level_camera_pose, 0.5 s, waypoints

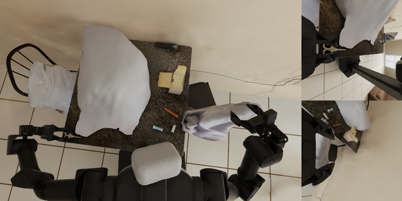R 451 1037 240, -32 59 74, 92 3 38, 92. L -487 1262 111, 70 71 -8, -13 1 -99, 25. Camera 1278, 0 97 26, 100 0 0
R613759310468559574592503538092 L378815278570571492487501401025

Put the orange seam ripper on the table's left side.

L384801279570571491486501401025
